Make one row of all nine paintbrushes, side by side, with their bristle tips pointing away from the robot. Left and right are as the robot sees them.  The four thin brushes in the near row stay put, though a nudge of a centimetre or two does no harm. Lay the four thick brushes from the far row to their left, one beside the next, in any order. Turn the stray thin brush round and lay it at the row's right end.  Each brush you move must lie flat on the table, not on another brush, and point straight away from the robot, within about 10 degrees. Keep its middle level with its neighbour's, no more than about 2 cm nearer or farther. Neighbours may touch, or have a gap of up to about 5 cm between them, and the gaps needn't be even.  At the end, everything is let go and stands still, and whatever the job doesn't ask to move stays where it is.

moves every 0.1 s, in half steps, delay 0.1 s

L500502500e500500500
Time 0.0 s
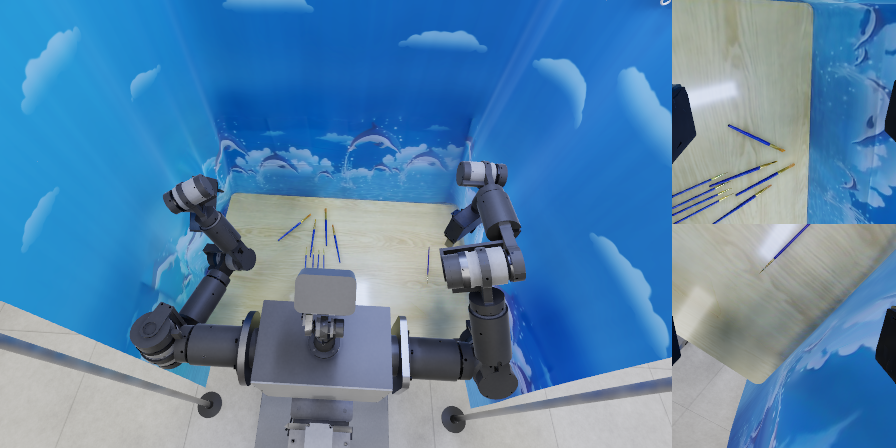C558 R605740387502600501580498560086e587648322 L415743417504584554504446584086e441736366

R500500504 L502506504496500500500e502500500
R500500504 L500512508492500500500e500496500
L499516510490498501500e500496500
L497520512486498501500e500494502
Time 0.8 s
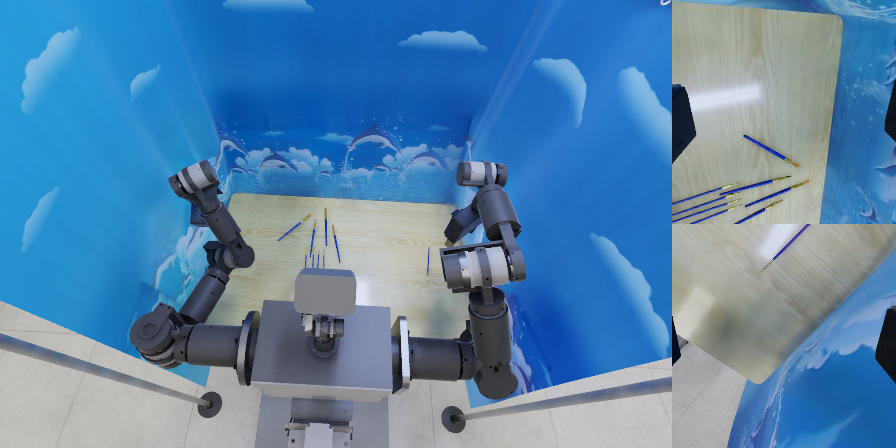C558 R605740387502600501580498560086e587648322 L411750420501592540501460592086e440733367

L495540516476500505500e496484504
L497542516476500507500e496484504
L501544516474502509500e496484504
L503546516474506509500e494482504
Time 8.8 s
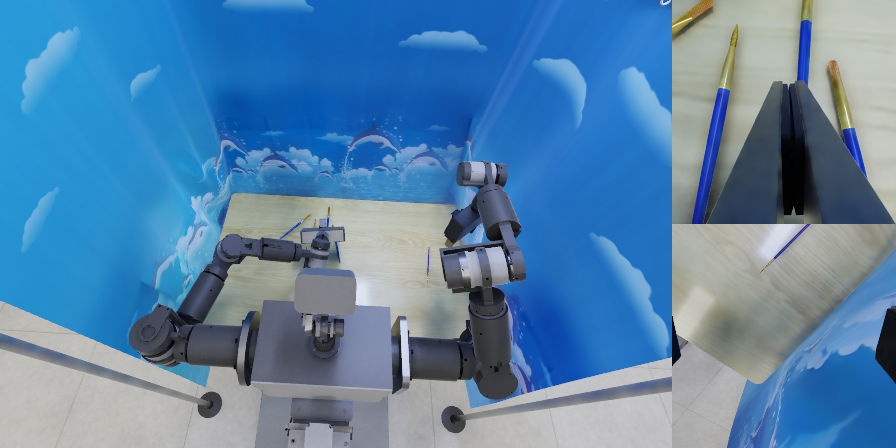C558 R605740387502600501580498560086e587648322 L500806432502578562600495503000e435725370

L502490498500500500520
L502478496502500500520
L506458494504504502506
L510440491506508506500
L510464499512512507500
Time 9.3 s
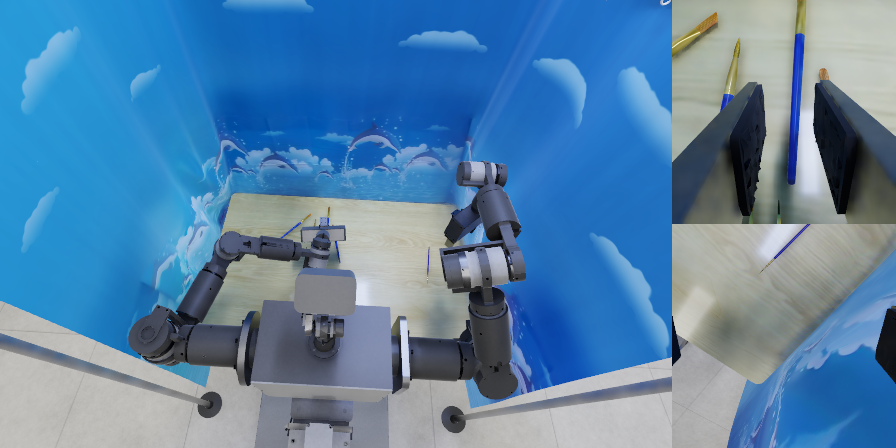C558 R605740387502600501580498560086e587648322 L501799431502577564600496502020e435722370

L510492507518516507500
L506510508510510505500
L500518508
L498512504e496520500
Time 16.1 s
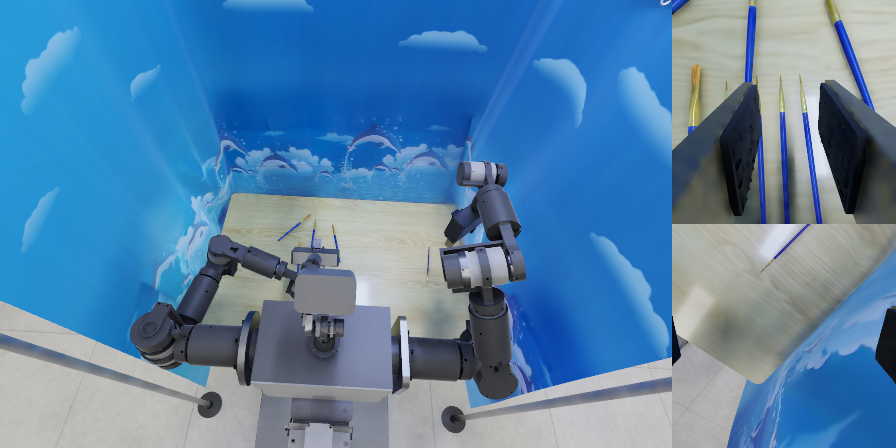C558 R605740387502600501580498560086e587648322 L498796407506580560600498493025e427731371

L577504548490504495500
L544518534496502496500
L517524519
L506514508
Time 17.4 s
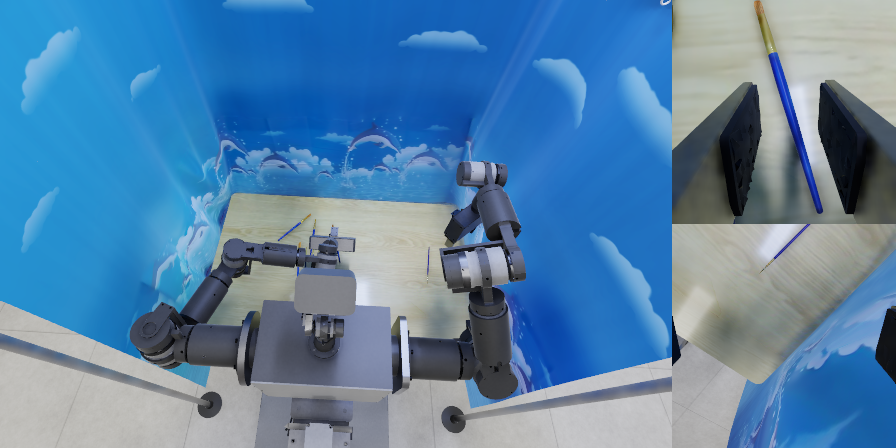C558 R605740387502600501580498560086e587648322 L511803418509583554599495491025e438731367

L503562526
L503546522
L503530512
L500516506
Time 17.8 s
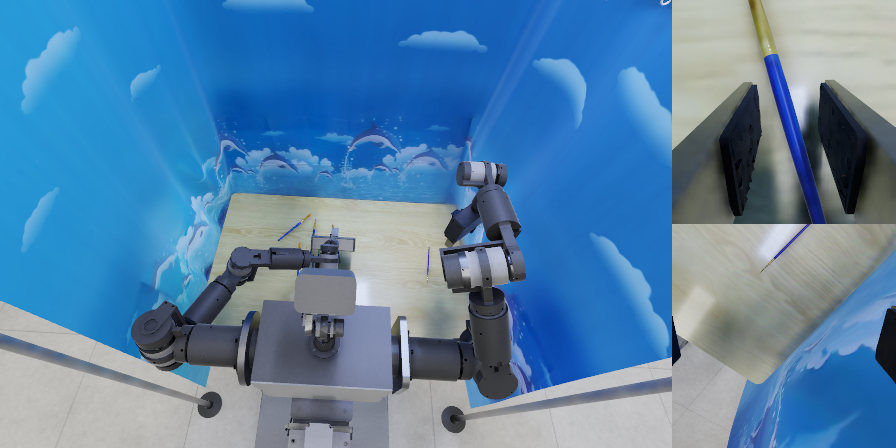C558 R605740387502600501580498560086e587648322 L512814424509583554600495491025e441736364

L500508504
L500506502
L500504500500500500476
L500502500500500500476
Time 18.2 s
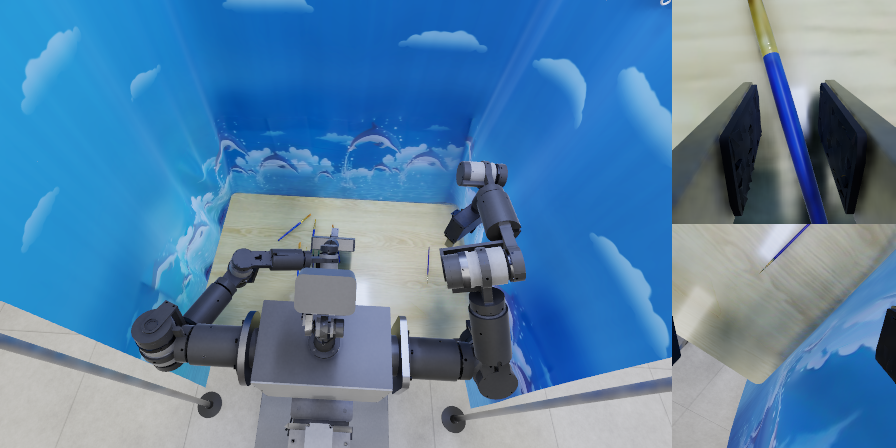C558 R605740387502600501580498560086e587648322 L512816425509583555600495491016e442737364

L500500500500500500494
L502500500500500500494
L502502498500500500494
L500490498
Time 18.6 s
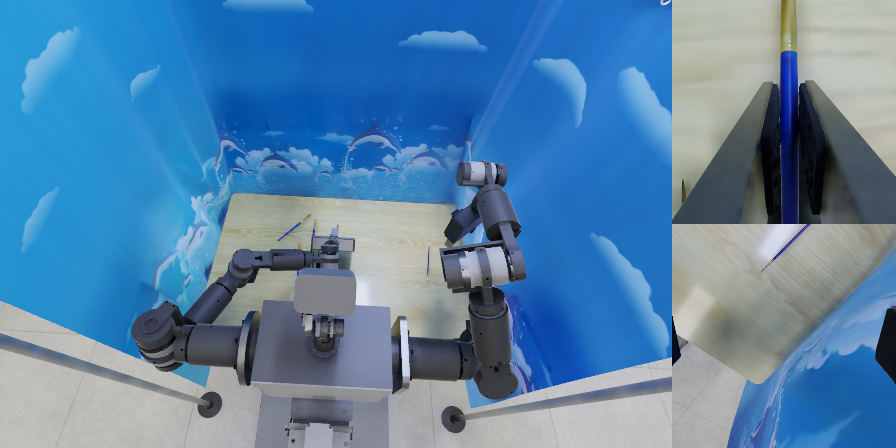C558 R605740387502600501580498560086e587648322 L512816425509583555600496491007e442737364

L500478500
L492462498
L484448495
L484462493e475468519
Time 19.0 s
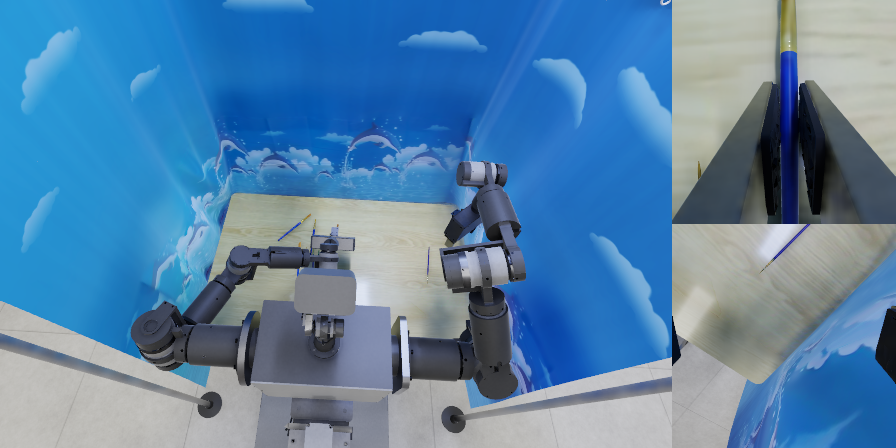C558 R605740387502600501580498560086e587648322 L511810423509584554599495491007e440735365

L482480493e479476515
L488492497
L496498502
hold
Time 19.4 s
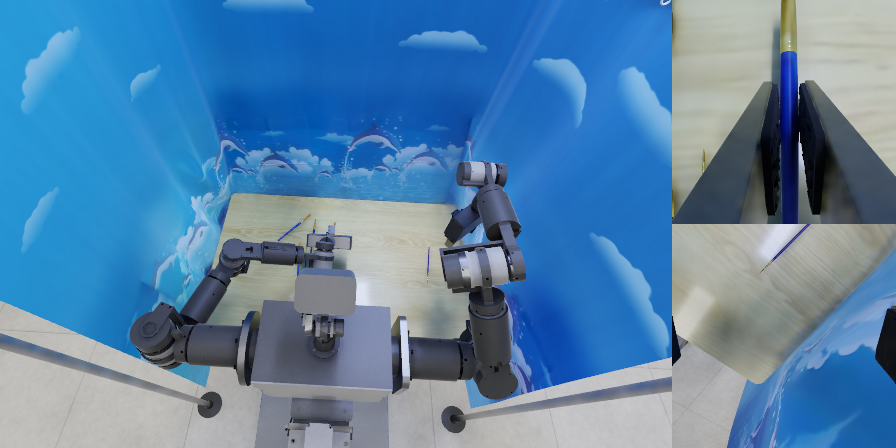C558 R605740387502600501580498560086e587648322 L509806422509584554599495491007e436731368

hold
L500496500e500496502
L504490498504502498494e496484504
L506482496508504498494e492470508
L504478492510506497494e491458511
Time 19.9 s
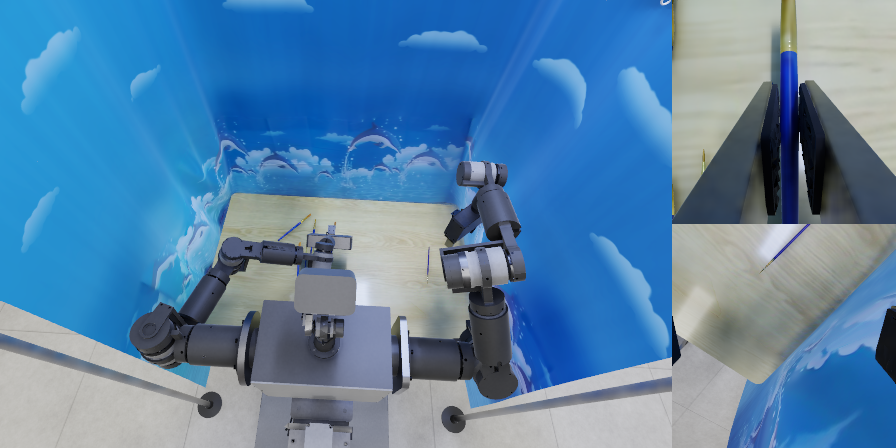C558 R605740387502600501580498560086e587648322 L509805422510582556599494490007e435728369

L495482486510506497494e487446513
L479488481510506497494e483436511
L459496478506504500494e480430509
L439504475502500504494e480428505
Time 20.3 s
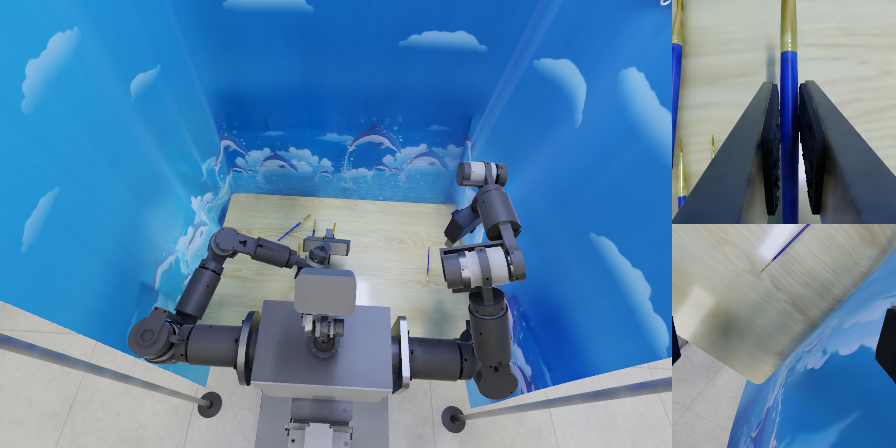C558 R605740387502600501580498560086e587648322 L506802417515578560599493486007e432716371

L421510474498496504494e480428501
L404514473494492504494e480428497
L396514473494488506494e482434493
L399512475494486506494e483444491
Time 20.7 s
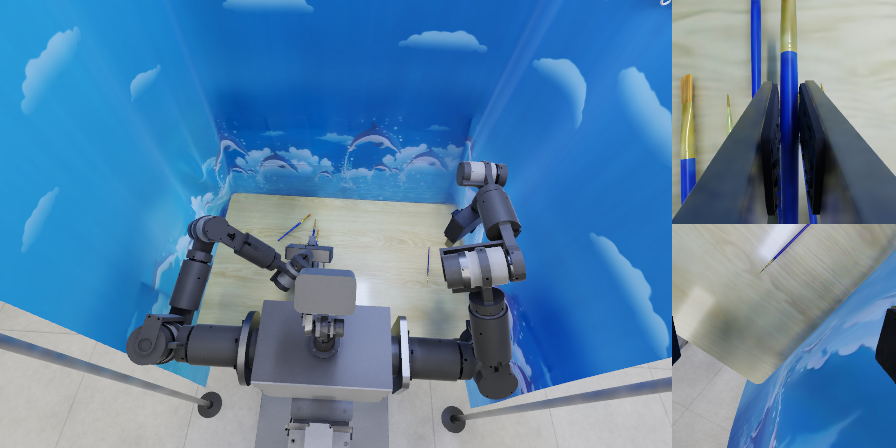C558 R605740387502600501580498560086e587648322 L489805411510580559599495490007e428701371

L411508477492486506494e485452491
L431504482494488504494e488464493
L460500492498492502494e492478494
L486498499e496490498
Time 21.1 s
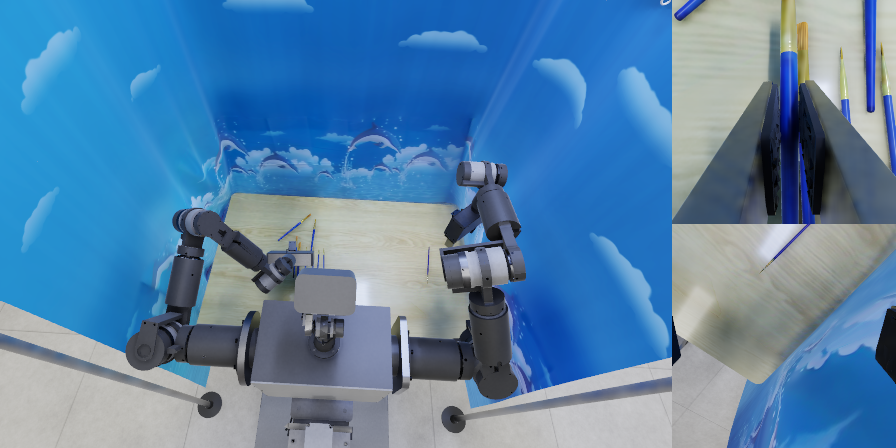C558 R605740387502600501580498560086e587648322 L471807406501583555600498500007e426693370

hold
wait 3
L496512496
L493522490
L493532488
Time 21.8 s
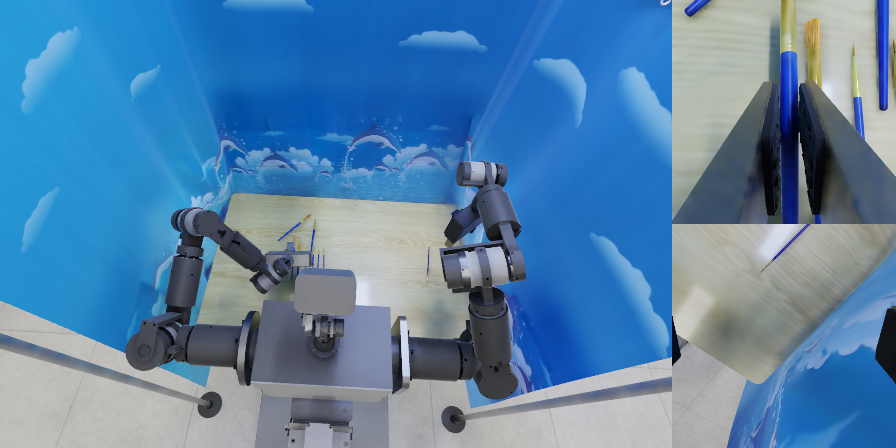C558 R605740387502600501580498560086e587648322 L470808405501583555600498501007e425693370

L493540490e485546517
L496528494e481542517
L498518496
L500508498500502498514
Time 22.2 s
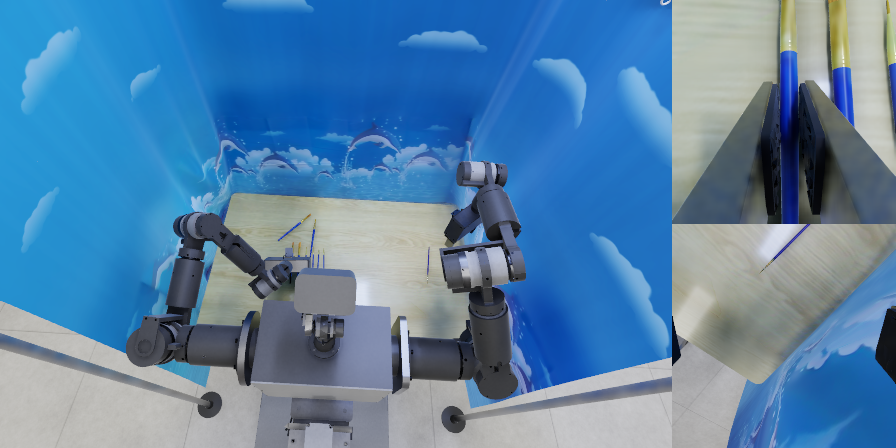C558 R605740387502600501580498560086e587648322 L469815403501583555600499501007e424700372

L500502498500502500513
hold
hold
hold
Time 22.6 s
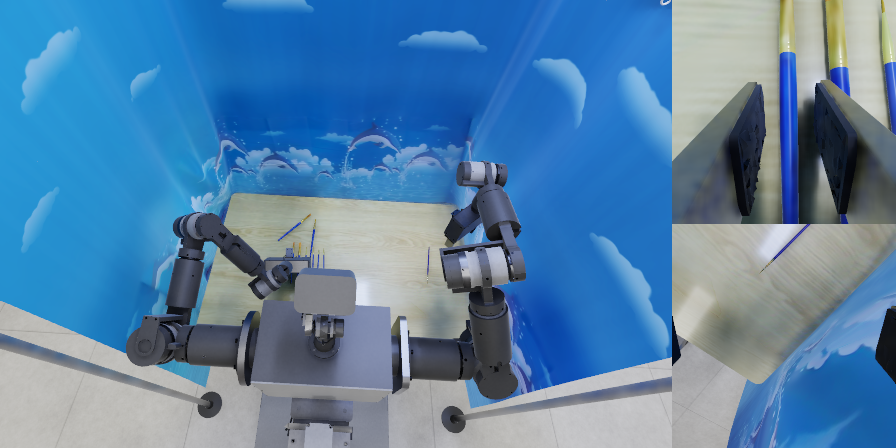C558 R605740387502600501580498560086e587648322 L469815403502583555600498500021e423701373

hold
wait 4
L500486502
L500470504
L501450524492512500505
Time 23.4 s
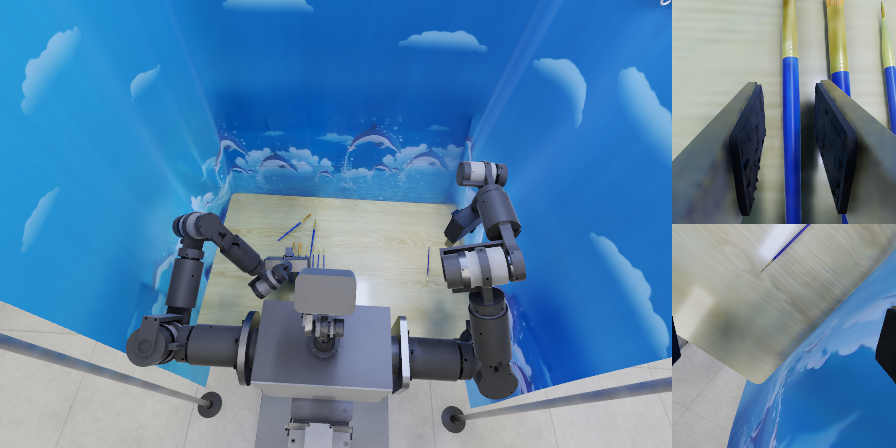C558 R605740387502600501580498560086e587648322 L469813404501583556600499500021e422699372

L500434546486526503505
L502432576478544507500e443430481
L505440592471562514500e451464489
L505450598473556513500e464508506
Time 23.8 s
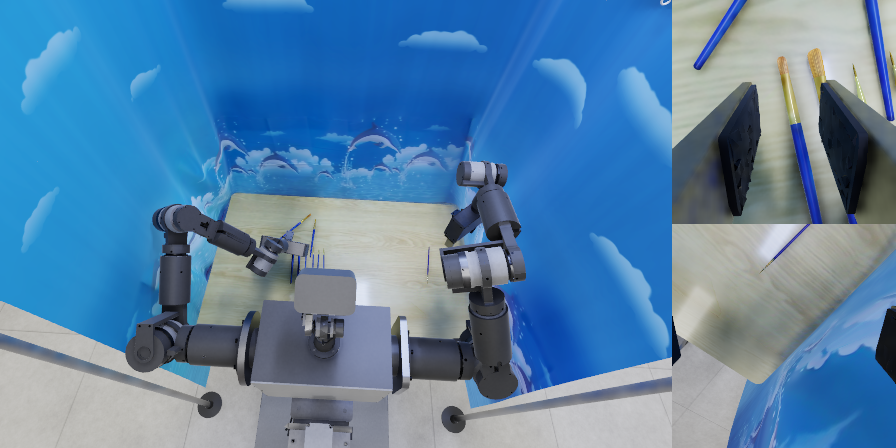C558 R605740387502600501580498560086e587648322 L468802413507589545597504477025e414688370

L510460582472554509500e471536516
L513464587473558511500e493566522
L512474565472552509500e507572522
L510488574472548509500e545592520
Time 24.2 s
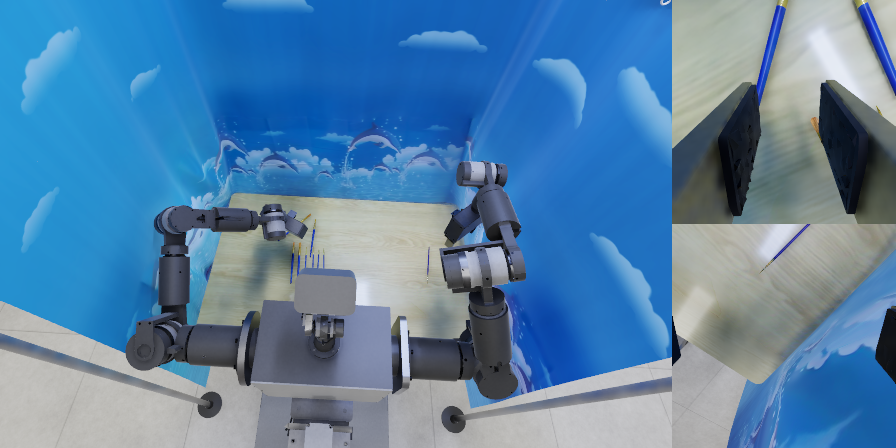C558 R605740387502600501580498560086e587648322 L468796429508594532586510449025e412693372

L510506578477544513500e603618509
L509526548484526507500e588596499
L507538516490512501500e554564495
L504522502
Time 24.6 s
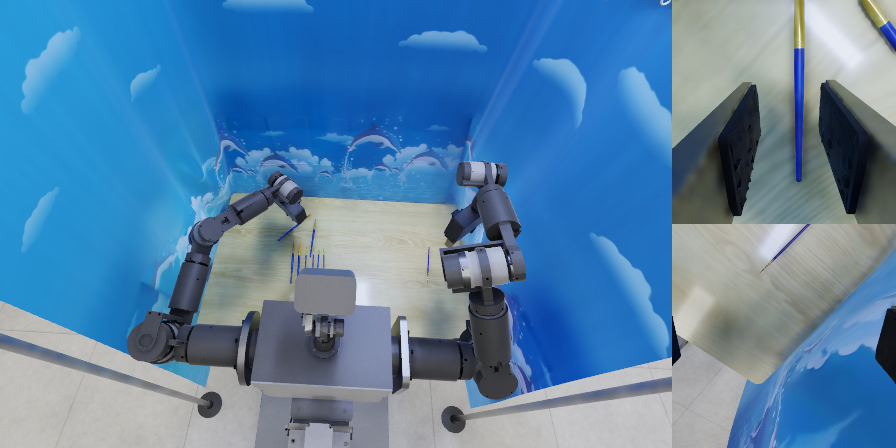C558 R605740387502600501580498560086e587648322 L469797441507598518571508430025e424710373

L502506498
hold
hold
L500512500
L500524502
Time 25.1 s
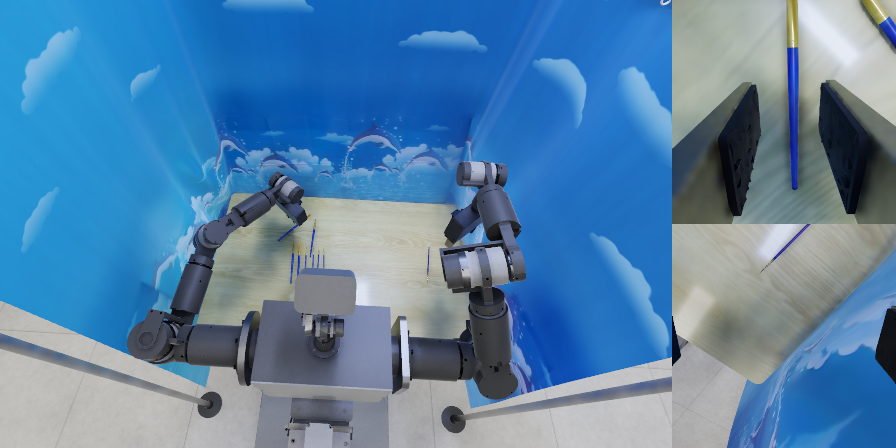C558 R605740387502600501580498560086e587648322 L469800441508598517570506429025e426713373

L500548500
L500568500502500502500
L498564498
L500548500
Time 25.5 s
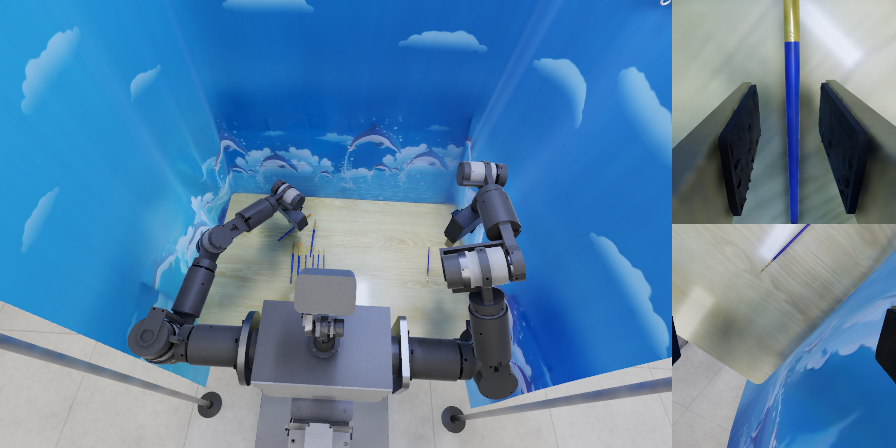C558 R605740387502600501580498560086e587648322 L469810441507598517571507430025e428719373

L500530500
L502516498
L500510498
L500508498
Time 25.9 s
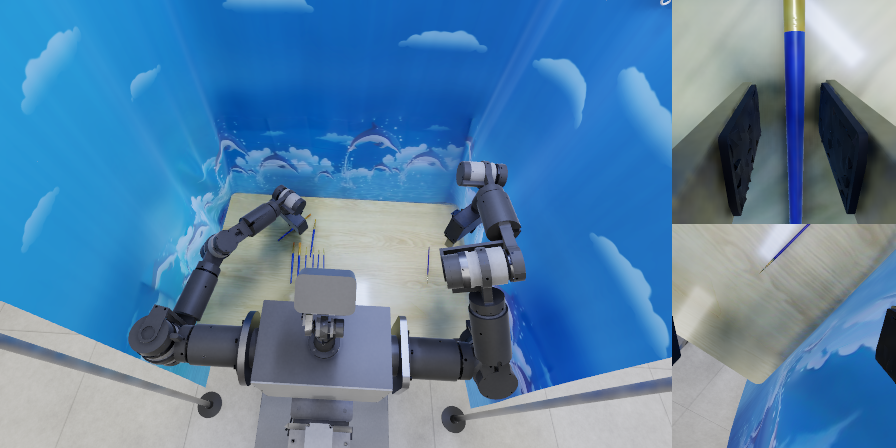C558 R605740387502600501580498560086e587648322 L469816441507598518571508430025e430724372

L502504500500500500475
L500500500500498500475
L500500500500500500494
L500500500500500500494
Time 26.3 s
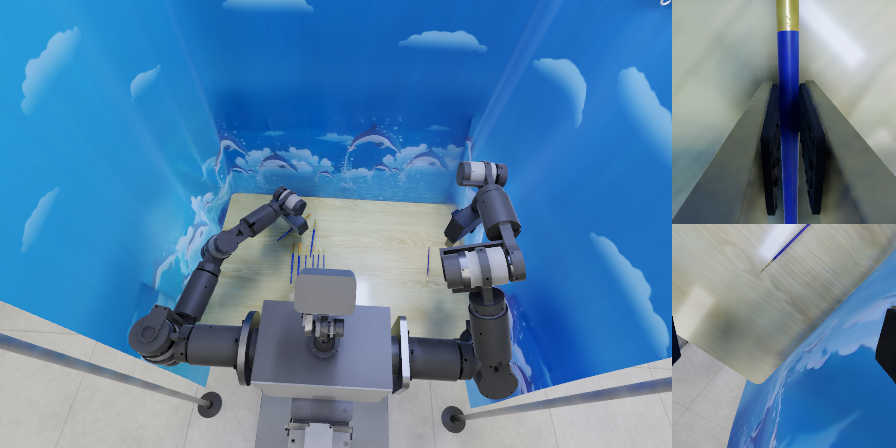C558 R605740387502600501580498560086e587648322 L469817441507598518571508430007e430724372

L500500500500500500494
L500490500
L500478500
L498460492
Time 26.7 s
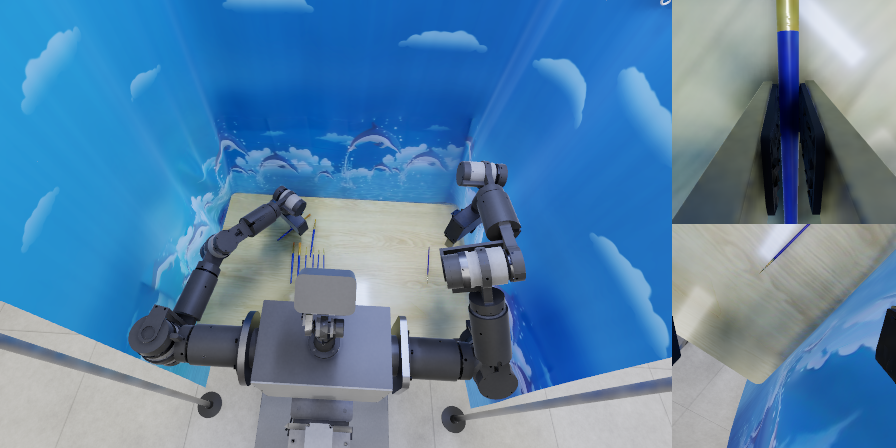C558 R605740387502600501580498560086e587648322 L469816441507598518570508429007e429722372

L497448484
L495460484
L495480484
L496490492
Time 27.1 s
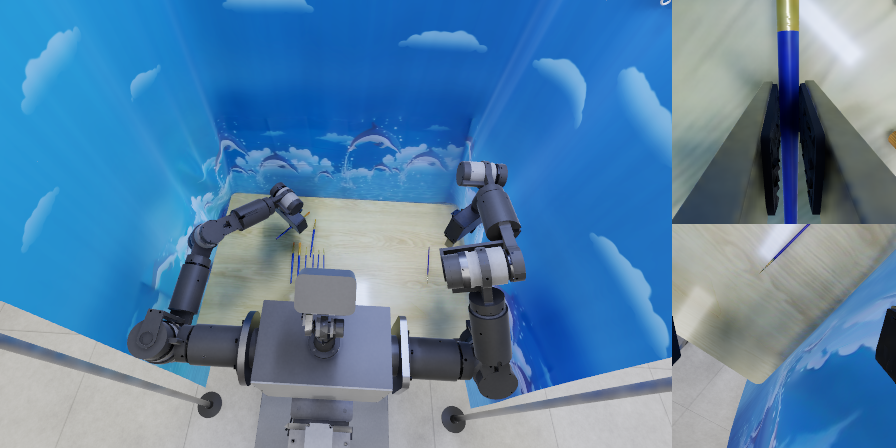C558 R605740387502600501580498560086e587648322 L469808437507598517571507430007e423713374

hold
hold
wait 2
L499498488500496500494
L497498474500494500494
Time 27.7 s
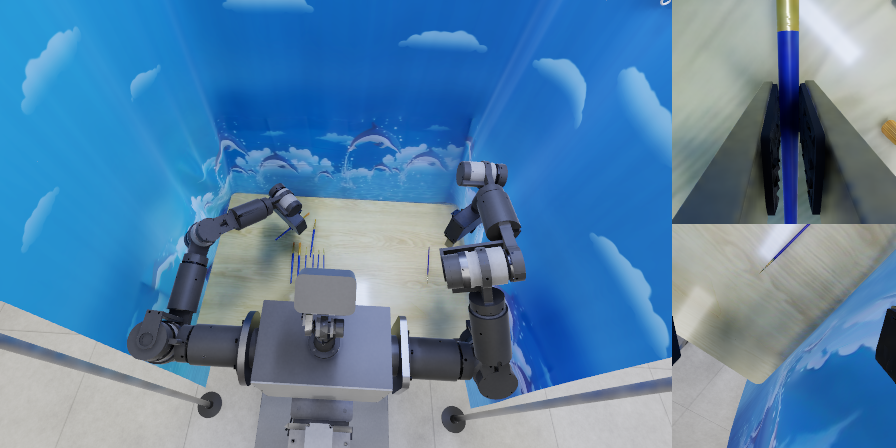C558 R605740387502600501580498560086e587648322 L469807436507598517571507430007e420710374

L491494450500476500494
L486492429500456500494
L481496411500444500494
L482502395500434500494
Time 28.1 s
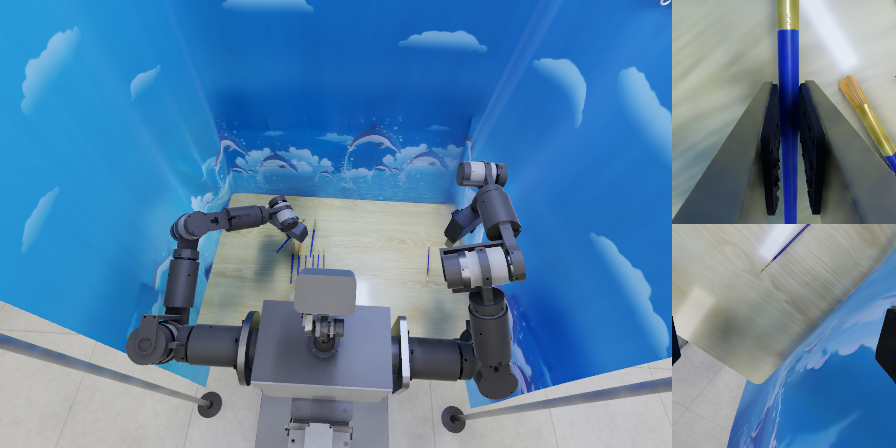C558 R605740387502600501580498560086e587648322 L467806423503598518587507451007e417701373

L485514405502432500494
L484528421502434502494
L489538449500464502494e524502497
L497540476e506522508
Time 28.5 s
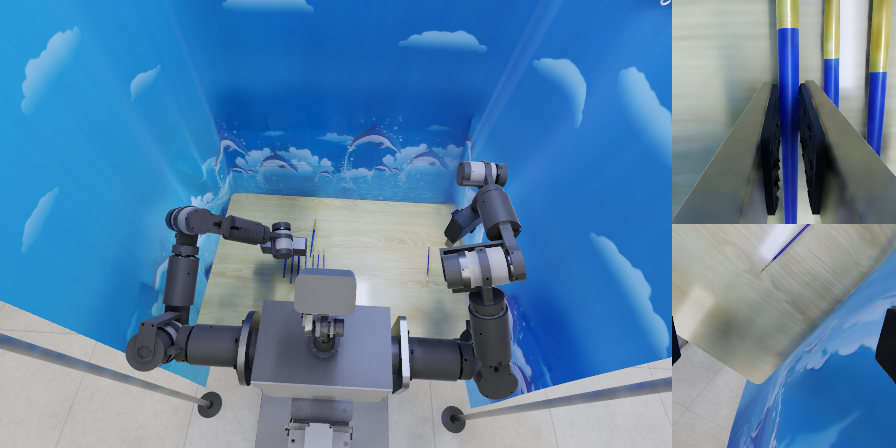C558 R605740387502600501580498560086e587648322 L463811404494598518600507498007e422690370

L499528490
L500516498
L500508500500500500514
L500502500500500500513
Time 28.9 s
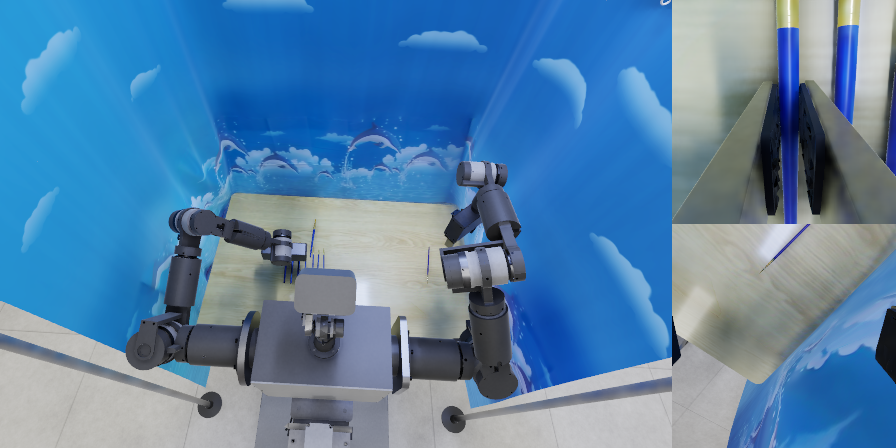C558 R605740387502600501580498560086e587648322 L463816402493598518600507499012e423693371

hold
hold
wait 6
L500488500
L500476500
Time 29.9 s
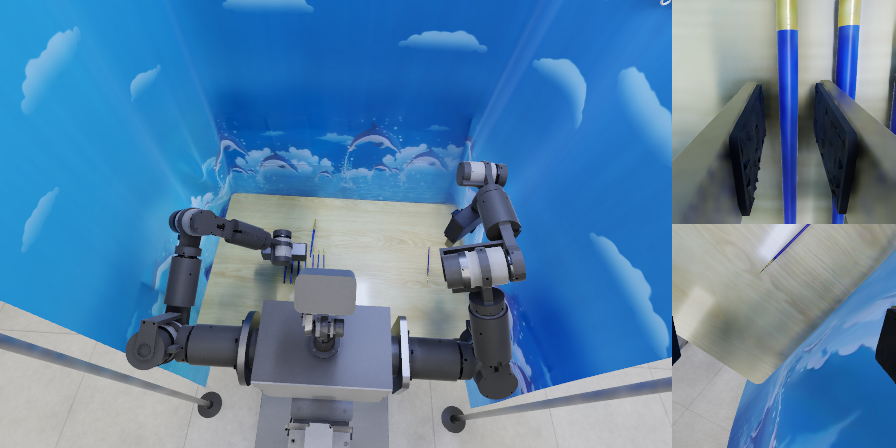C558 R605740387502600501580498560086e587648322 L463816402493598518600507499021e423693370

L513456509504500498505
L523440517508502498505
L544432534518506495500
L563432549528508493500
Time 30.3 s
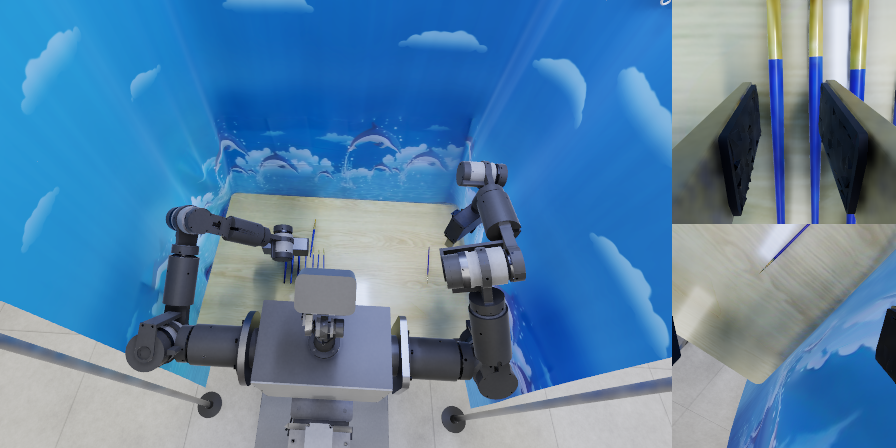C558 R605740387502600501580498560086e587648322 L467806405495597523600506498025e423688368

L575444558530510492500
L579458562530510492500e534506492
L565484557522508495500e528528504
L553508549514506497500
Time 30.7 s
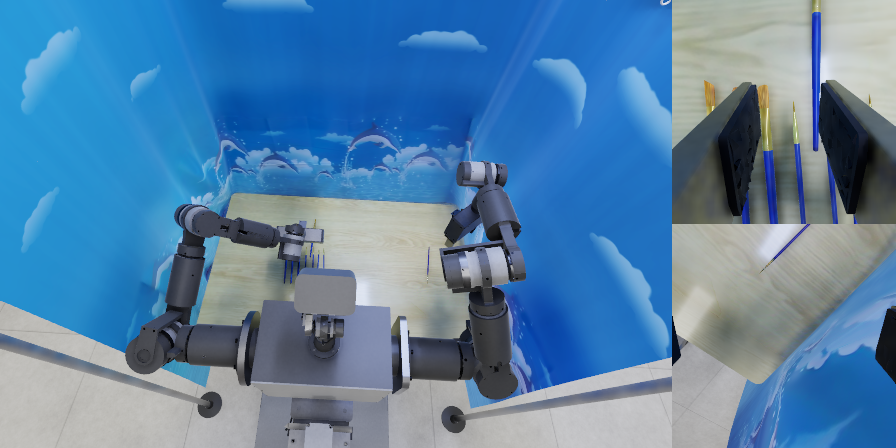C558 R605740387502600501580498560086e587648322 L483794418503590543600501492025e430685365

L530520532506502498500
L511522515
L502514504e495522510
L500504500e490514509
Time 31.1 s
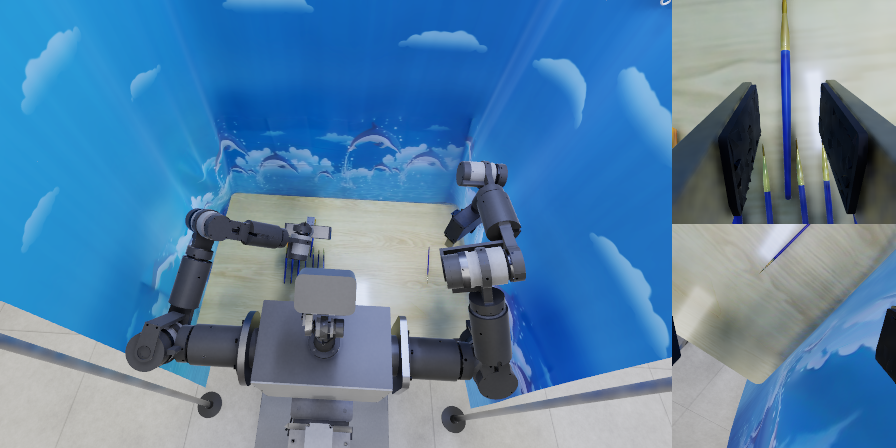C558 R605740387502600501580498560086e587648322 L488798424504588547600500491025e434691366

hold
hold
hold
L500512506
L501524510
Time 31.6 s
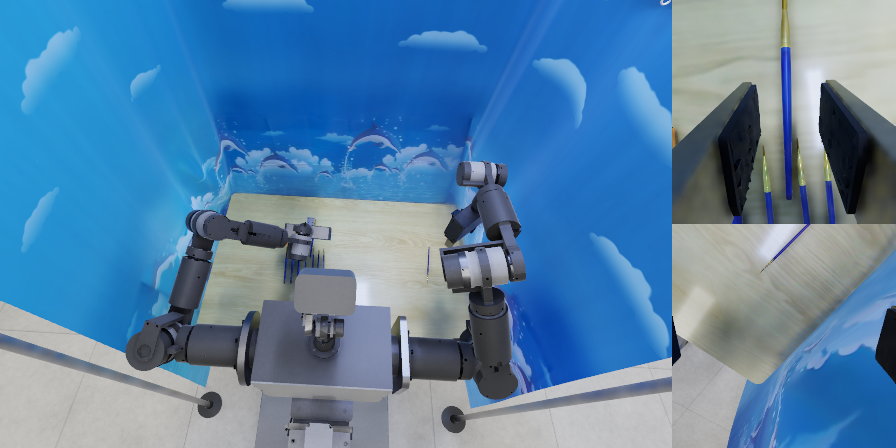C558 R605740387502600501580498560086e587648322 L488799424504588547600500491025e433693367

L501548518
L503568526
L503562522e501570516
L503548518e495562514
